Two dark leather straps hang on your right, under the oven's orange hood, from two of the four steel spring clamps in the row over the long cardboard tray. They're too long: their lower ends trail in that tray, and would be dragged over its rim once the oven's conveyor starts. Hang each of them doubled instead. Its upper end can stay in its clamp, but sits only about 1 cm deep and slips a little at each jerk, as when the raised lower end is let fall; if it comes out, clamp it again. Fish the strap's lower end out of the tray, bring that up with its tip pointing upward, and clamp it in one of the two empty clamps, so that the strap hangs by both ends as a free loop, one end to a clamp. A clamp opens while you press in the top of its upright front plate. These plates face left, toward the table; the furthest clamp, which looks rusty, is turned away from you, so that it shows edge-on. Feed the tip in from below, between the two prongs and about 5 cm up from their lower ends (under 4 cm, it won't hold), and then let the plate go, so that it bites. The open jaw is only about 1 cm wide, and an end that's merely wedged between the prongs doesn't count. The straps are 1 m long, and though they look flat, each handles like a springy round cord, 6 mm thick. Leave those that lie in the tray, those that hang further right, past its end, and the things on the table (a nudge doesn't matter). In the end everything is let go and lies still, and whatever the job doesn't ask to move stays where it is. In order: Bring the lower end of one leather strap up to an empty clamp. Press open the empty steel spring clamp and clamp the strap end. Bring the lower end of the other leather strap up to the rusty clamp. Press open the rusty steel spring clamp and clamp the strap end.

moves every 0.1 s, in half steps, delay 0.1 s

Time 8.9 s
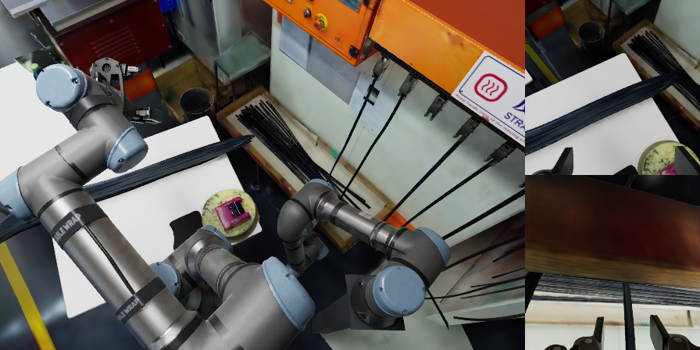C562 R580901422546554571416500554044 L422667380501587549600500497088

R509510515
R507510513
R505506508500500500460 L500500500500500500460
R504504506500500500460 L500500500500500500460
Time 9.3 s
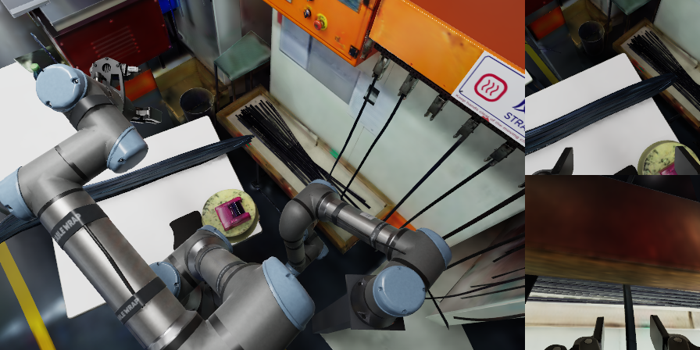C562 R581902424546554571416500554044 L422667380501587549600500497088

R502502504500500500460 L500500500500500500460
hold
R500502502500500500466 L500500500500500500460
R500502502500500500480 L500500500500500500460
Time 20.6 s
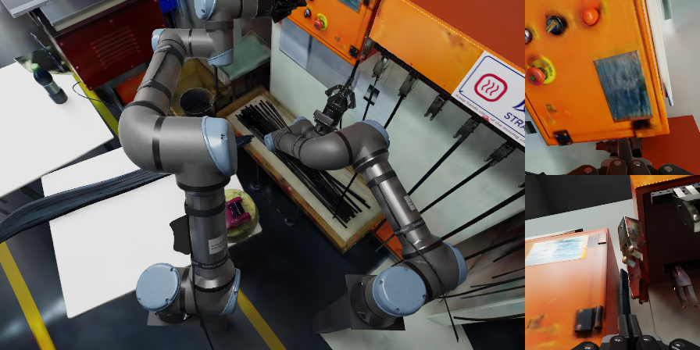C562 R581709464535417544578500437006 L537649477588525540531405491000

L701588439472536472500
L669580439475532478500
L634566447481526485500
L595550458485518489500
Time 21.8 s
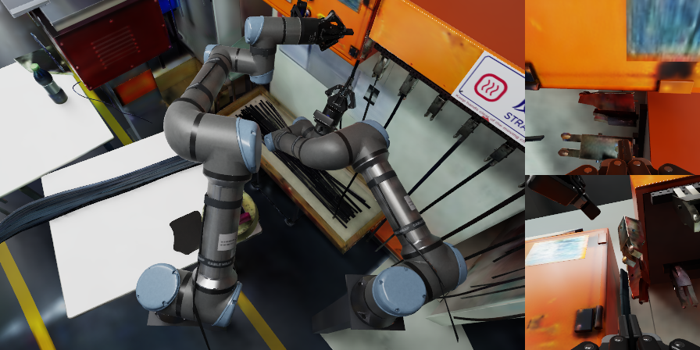C562 R581709464535417544578500437006 L572665466598514517514401502000

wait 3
R502496500502500496495 L508500501
R504492498502500494495 L518500499
R506488498505500492495 L526500500
R508486499505500490495 L530500502
R506488498505500492495 L526500502
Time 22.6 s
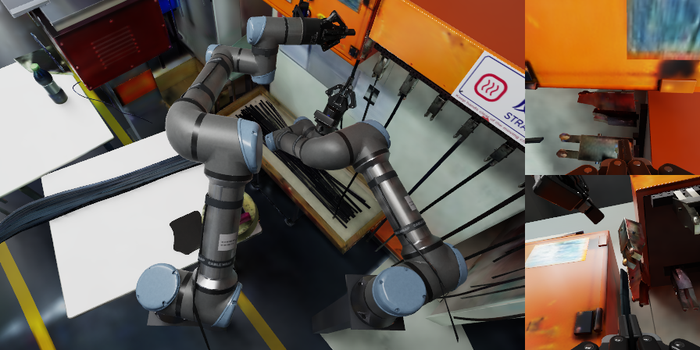C562 R581708464534416543578499438006 L574665466598514516514401502000

R506486500505500492495 L526500502
R506486500505500492495 L524500500
R506486500505500492495 L522500499
R506488498505500492495 L522500499
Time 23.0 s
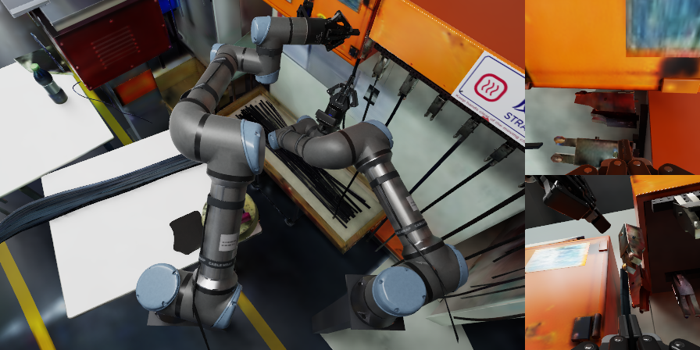C562 R582706464530414541578498438006 L577665466598514516514401502000

R506488498505500492495 L520500499
R506490498505500492495 L518500501
R504492500502500494495 L514500501
R504494500 L512500501
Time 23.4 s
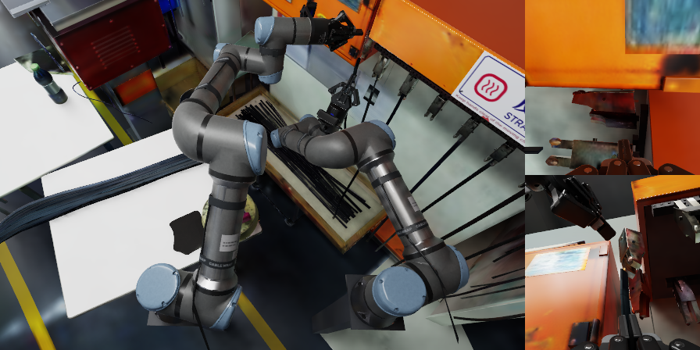C562 R582705463528412540578497438006 L579665466598514516514401502000

R502496500 L512502499
L512502499
L510502499
L510500499
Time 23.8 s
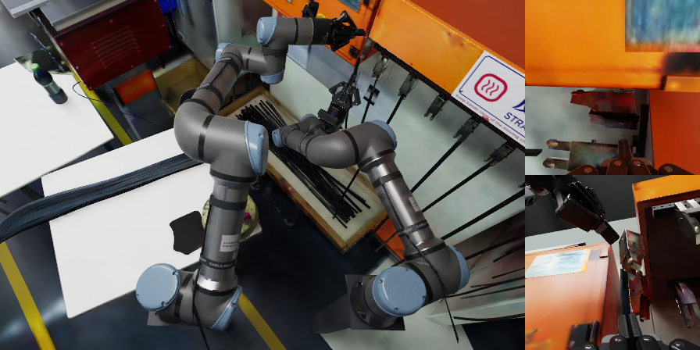C562 R582705463527412539578496438006 L581665466598514516514401502000

L508500499
L508500499
L508500499
L508500499
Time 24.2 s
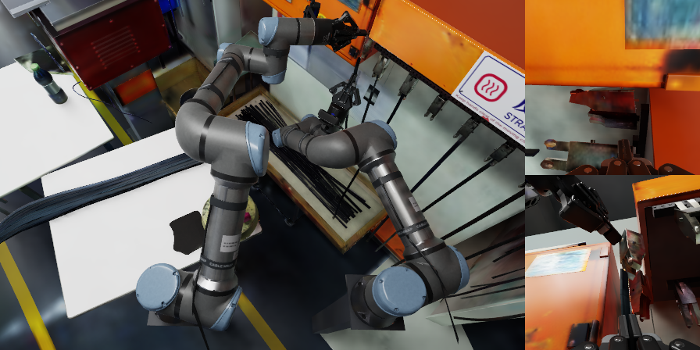C562 R583705463526412539578496438006 L582665466598514516514401502000

L508500499
L508500499
L508500499
L508500497
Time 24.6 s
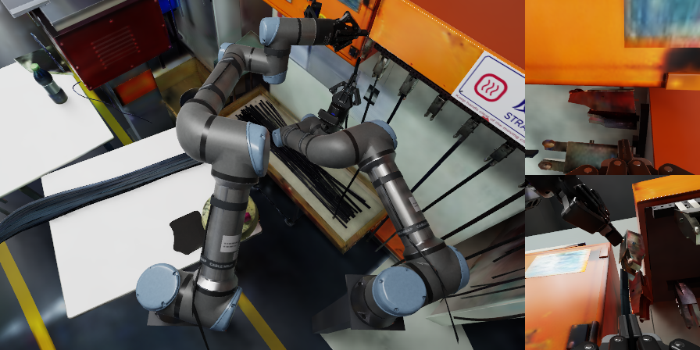C562 R583704463526412539578496438006 L583665465598514516514401502000

L508500497
L508500497
L508500497
L506500498
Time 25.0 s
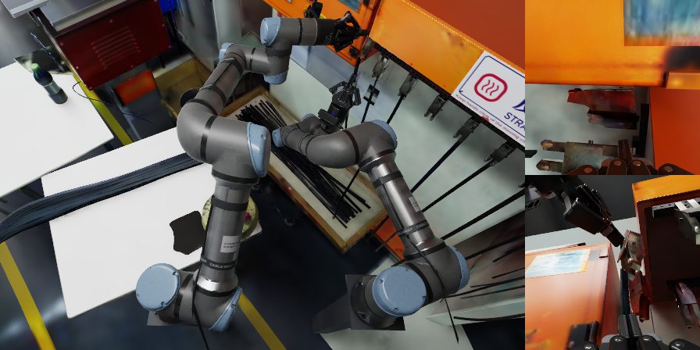C562 R583704463527412539578496438006 L583665465598514517514401502000

L504500498
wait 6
R500492500 L506500498
R502482500 L512500497
R502472498 L510500497
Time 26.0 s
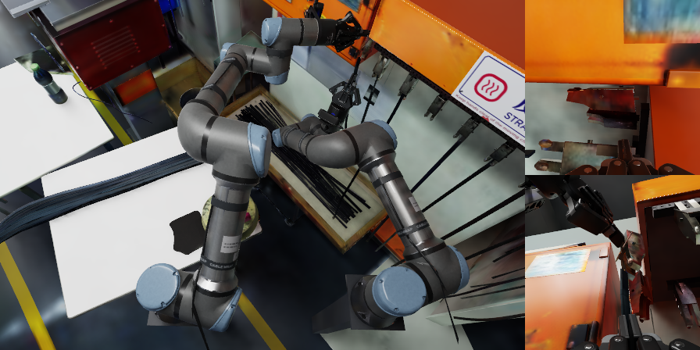C562 R583704463527412539578496438006 L584665465598514517514401502000

R502462498 L508500499
R502460498 L504502498
R502458498
R504460500
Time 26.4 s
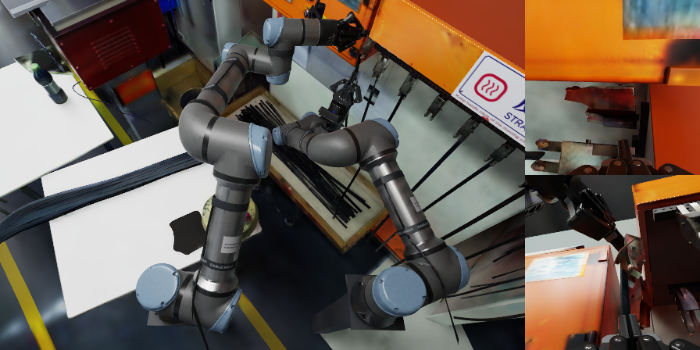C562 R583700463527412539578496438006 L585665465598514516514401502000

R504462500
R504462500
R504464500
R504464500
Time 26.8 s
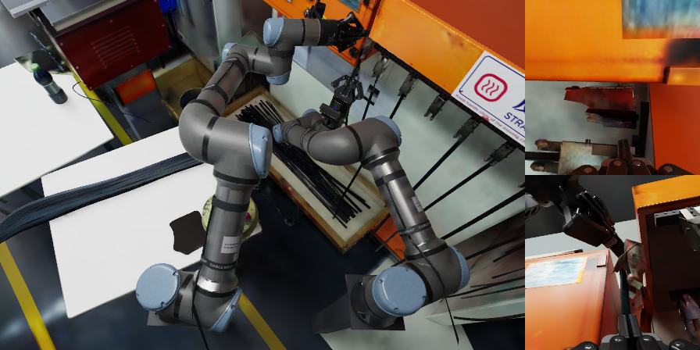C562 R583696463527412539578496438006 L586665464598514517514401502000

R504464498
R504472500
R504480500
R502488500
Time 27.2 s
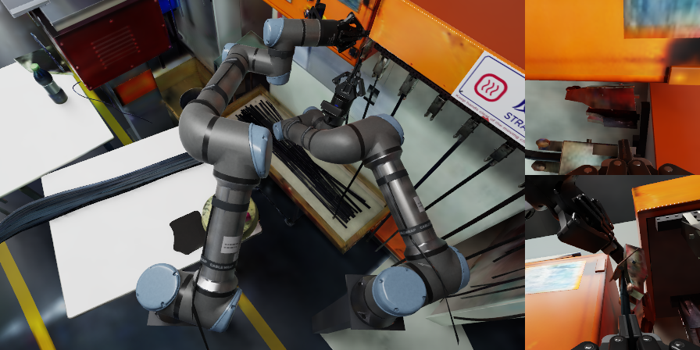C562 R583692463527412539578496438006 L586665464598514516514401502000

R502494500
L496500504
L490500503
L486500505
L480500507
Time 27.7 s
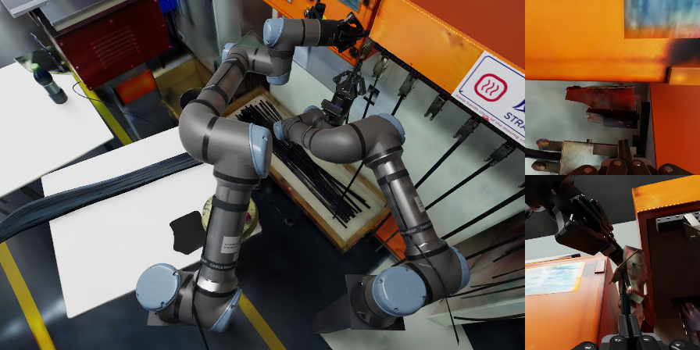C562 R583691463527412539578496438006 L585665465598514516514401502000

L475496508
L473494508
L473492508
L476492506
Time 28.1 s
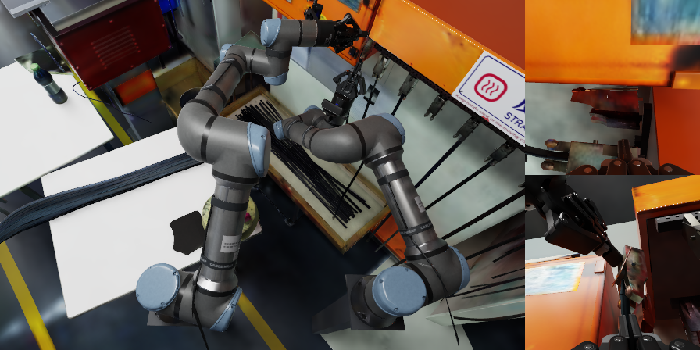C562 R584691463527412539578496438006 L583666465598514516514401503000

L478490506
L478492506
L480490507
L480490507
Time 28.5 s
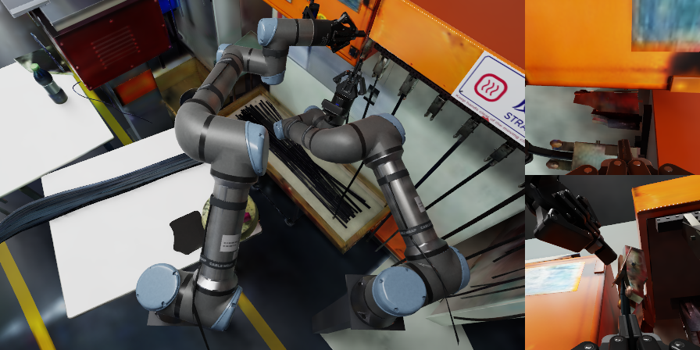C562 R584691463527412539578496438006 L581666466598514516514401503000

L482490505
L482492505
L484492505
L486492503
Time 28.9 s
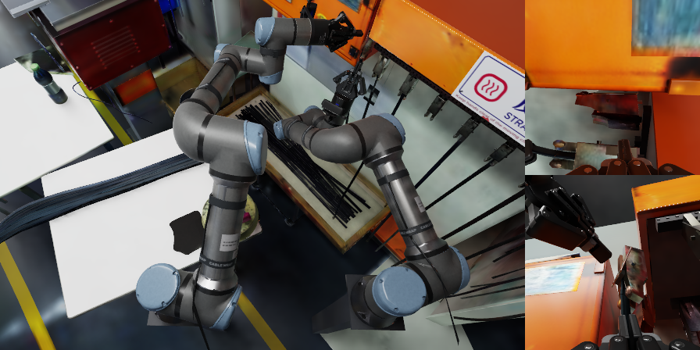C562 R584691463527412539578496438006 L579666467598514516514401503000

L486490503
L486490503
L488490503
L488490503
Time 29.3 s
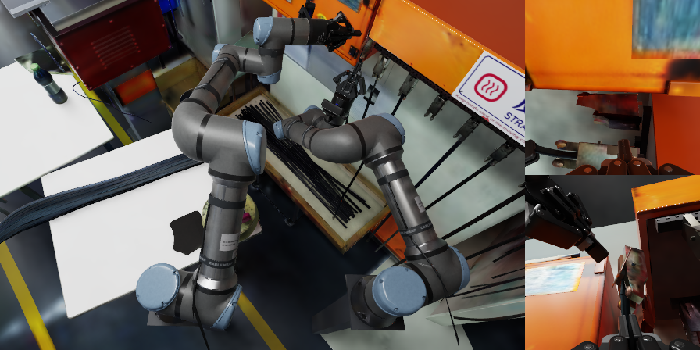C562 R584691463527412539578496438006 L578666467598514516514401503000

L488492503
L488492503
L488492503
L488492503
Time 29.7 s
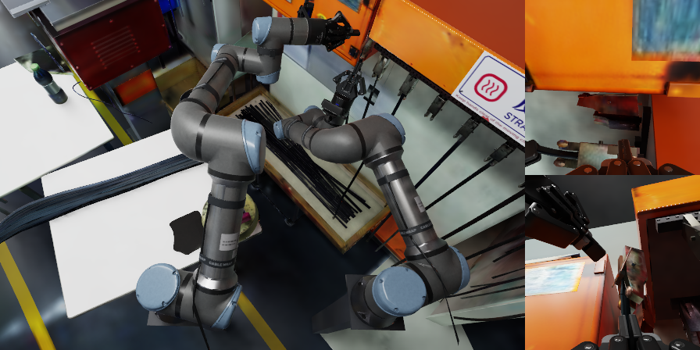C562 R584691463527412539578496438006 L577666467598514516514401503000

L488490503
L488492503
L490492503
L492494501
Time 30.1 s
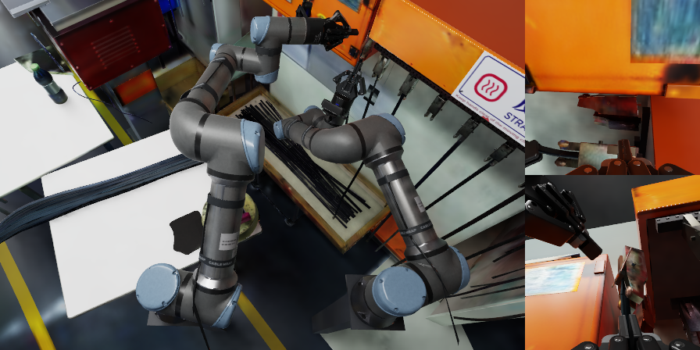C562 R584691463527412539578496438006 L576666468598514516514401503000

L494494502
L496494502
L498494500
L498494500
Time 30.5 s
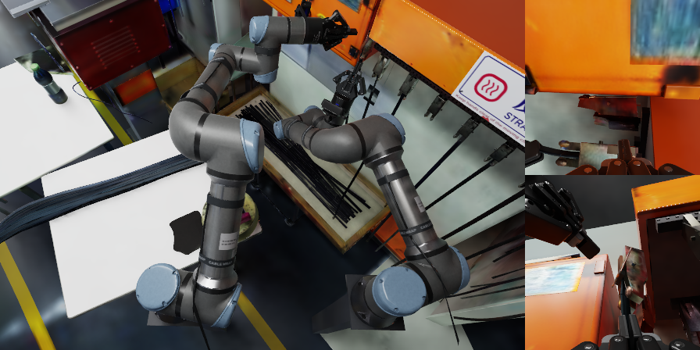C562 R584691463527412539578496438006 L575666468598514516514401503000

L498494500
L500496500
hold
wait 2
R500500500500500500538
